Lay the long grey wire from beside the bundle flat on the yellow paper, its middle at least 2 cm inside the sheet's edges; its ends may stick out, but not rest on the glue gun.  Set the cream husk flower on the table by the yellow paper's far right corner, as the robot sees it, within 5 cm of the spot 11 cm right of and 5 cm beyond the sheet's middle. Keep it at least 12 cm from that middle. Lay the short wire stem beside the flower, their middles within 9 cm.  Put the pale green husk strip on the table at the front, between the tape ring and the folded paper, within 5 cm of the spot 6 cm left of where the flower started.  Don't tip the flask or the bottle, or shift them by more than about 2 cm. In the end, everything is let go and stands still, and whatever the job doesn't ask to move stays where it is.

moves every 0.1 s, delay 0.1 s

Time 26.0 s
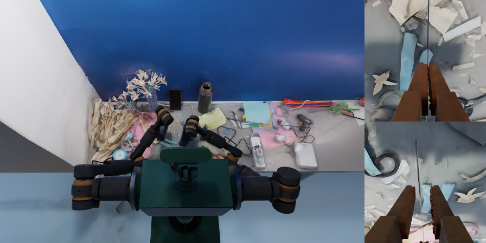C560 R502803391480598506474500404007e571778356 L473802399500600499525501597001e440783354

hold
hold
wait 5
L500500500500500500514
L500500500500500500512
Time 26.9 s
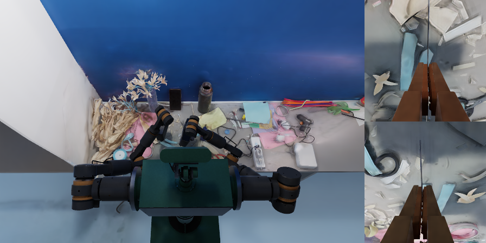C560 R502803391480598506474500403000e571778356 L473802399500600499525501597003e440783354

L500500500500500500506
hold
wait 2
L500494500
L500488500
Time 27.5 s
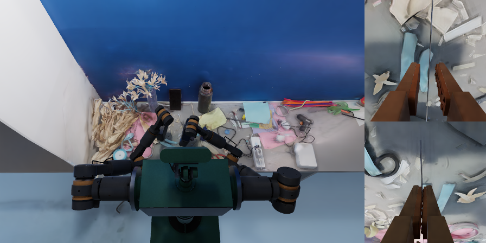C560 R502803391480598506474500404000e571778356 L473802399500600499525501597012e440782354

L500486500
L500490500
L500496501
hold
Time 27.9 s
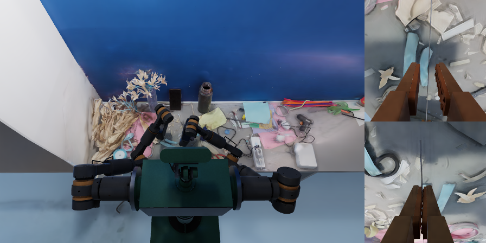C560 R502803391480598506474500404000e571778356 L473797399499600499525501597012e441781355

hold
hold
L493502500502507500500e489505502
L476507498505523501500e465514505
L463511495506534503500e448517506
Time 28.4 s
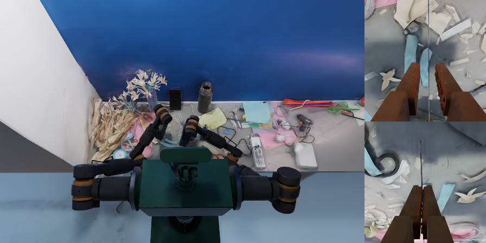C560 R502803391480598506474500404000e571778356 L471797399500600502535498594012e438782356

L468510494504527504500e456512505
L484505497501511502500e480505502
L496501500
hold
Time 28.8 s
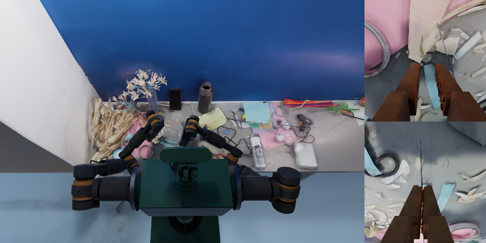C560 R502803391480598506474500404001e571778356 L460800397498600506561496579012e424786358

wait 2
Le501500499
L500500500501501500500e502501498
L500500500501503500500e502502496
L500500499501505499500e504503494
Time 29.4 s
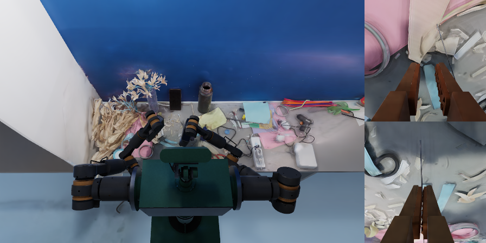C560 R502803391480598506474500404001e571778356 L461800398498600507563496578012e424787357

L500500499502507499500e505505491
L499501498503508499500e506506490
L498501498503508499500e507507488
L498501497502509500500e509507487
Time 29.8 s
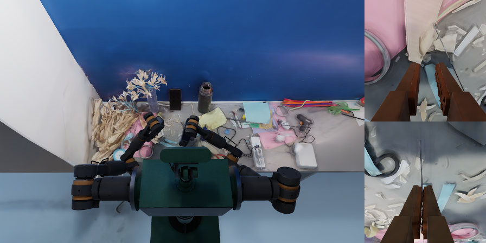C560 R502803391480598506474500404001e571778356 L460800397500599511571492570012e426789354

L497500496503510500500e510507485
L495500496503510500500e510508483
L494501495503510500500e510507483
L493502493503511500500e510507481
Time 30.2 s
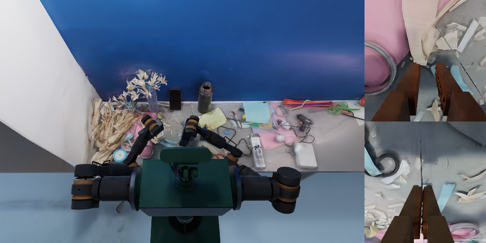C560 R502803391480598506474500404001e571778356 L458800396502599515581490558012e430791348

L491503492502511501500e511507480
L489503491502510501500e512506480
L488503489502510501500e512506480
L487504488501510502500e512505480
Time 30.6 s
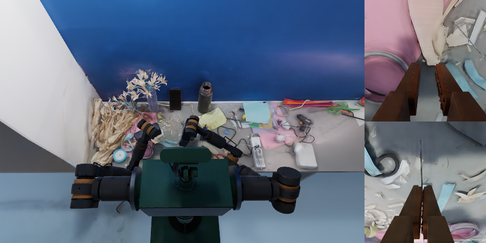C560 R502803391480598506474500404001e571778356 L454801393503598518590489542012e435794339

L485504487500510503500e512504480
L485504485500509503500e512503480
L484505483499509503500e511503480
L484506482498509503500e511502480
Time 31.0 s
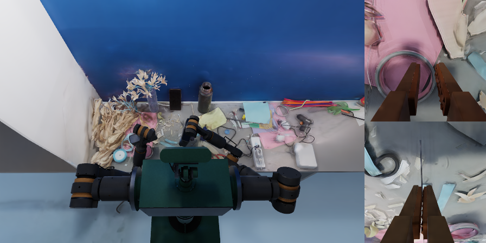C560 R502803391480598506474500404001e571778356 L447802387502598519596493528012e440796331

L484506482498507503500e510502481
L484506481498507502500e510501481
L485506481498507502500e510500482
L486506480497506503500e509500484
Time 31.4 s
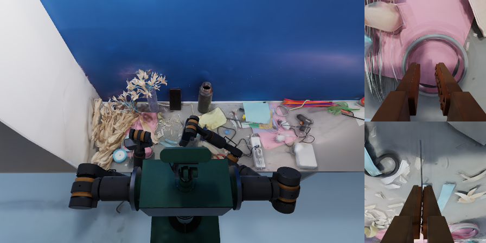C560 R502803391480598506474500404001e571778356 L440805380499599516599498516012e444796323

L487505480497506503500e508499486
L488504482497505502500e507499488
L489504484496504501500e506499490
L491504486497504501500e505499491
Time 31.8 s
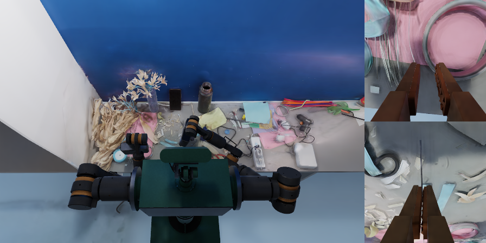C560 R502803391480598506474500404001e571778356 L434807372497599512600502507012e447796317

L493503488498503501500e504499491
L495502491e503499494
L497501495499501501500e502499497
L499501497e501500499
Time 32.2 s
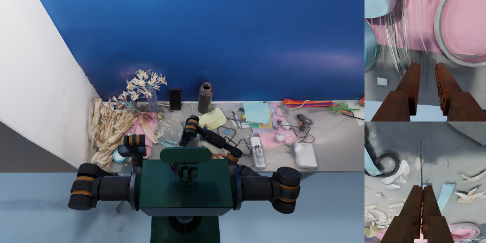C560 R502803391480598506474500404001e571778356 L431808368496600509600504503012e448796315

hold
hold
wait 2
R503500503e501500501
R511499512500499499500e504499503
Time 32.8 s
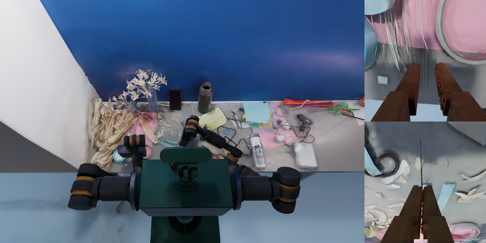C560 R502803392480598506474500403001e572778356 L431808367496600509600504503012e448796314

R521499523501498499500e507499506
R530498532501497499500e511499508
R540497537501496498500e514497510
R547496540501496499500e516497511
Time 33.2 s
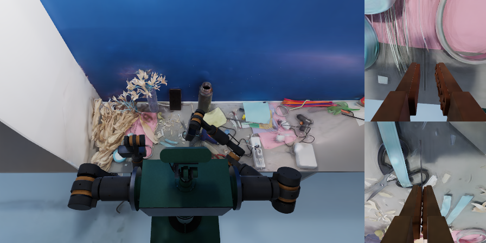C560 R513803402481598506479502402001e575777358 L431808367496600509600504503012e448796314

R551496540500496499500e517497512
R554496538499496499500e518495512
R555495534499495500500e518496511
R554496529499494501500e518496510
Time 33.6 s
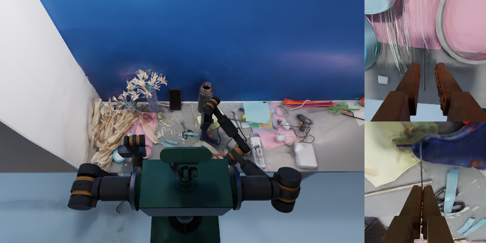C560 R536801419482598504487502401001e582776363 L431808367496600509600504503012e448796314

R549496524499495502500e516496509
R543497518499496502500e514496508
R536498513500496501500e512497506
R526498509500496501500e508497505
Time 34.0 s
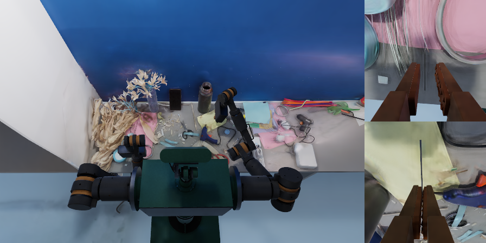C560 R556800428480598501495501400001e589774367 L431808367496600509600504503012e448796314

R515498505e505498503
R505499502e502499501
hold
hold
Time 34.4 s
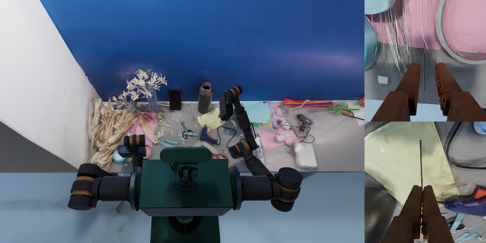C560 R562799430480598501498500400001e591774367 L431808367496600509600504503012e448796314

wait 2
R499515503e502505496
R499544506e504514488
R501550504e504516486
R501526500e502508493
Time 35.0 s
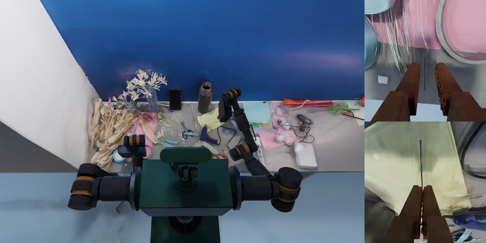C560 R561810432479598501498501400001e592776365 L431808367496600509600504503012e448796314

R501505499
hold
hold
hold
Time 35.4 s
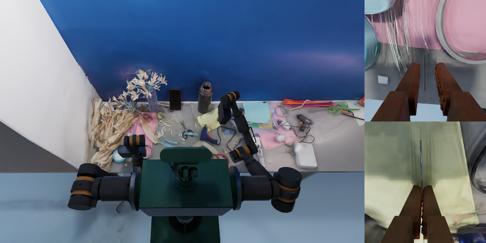C560 R562815432479598501497500400001e592778364 L431808367496600508600504503012e448796314

R500500500500500500514
R500500500500500500509
hold
hold
